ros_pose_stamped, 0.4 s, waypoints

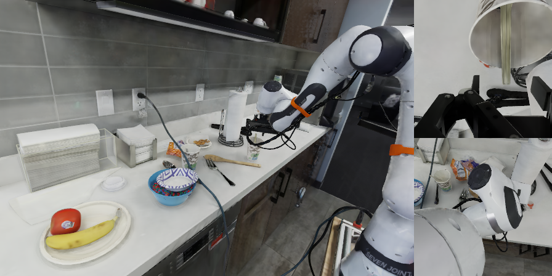R 566 -381 139, 25 -51 -82, 89 46 -1, 64. Camera 184 639 532, 52 -76 -40, -79 -60 11
pose: {position: {x: 0.5661, y: -0.3813, z: 0.1387}, orientation: {x: 0.497, y: 0.815, z: -0.159, w: 0.251}}
gripper: {position: 0.0642}

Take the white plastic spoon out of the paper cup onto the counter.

pose: {position: {x: 0.5702, y: -0.3865, z: 0.1298}, orientation: {x: 0.496, y: 0.814, z: -0.158, w: 0.259}}
gripper: {position: 0.0218}
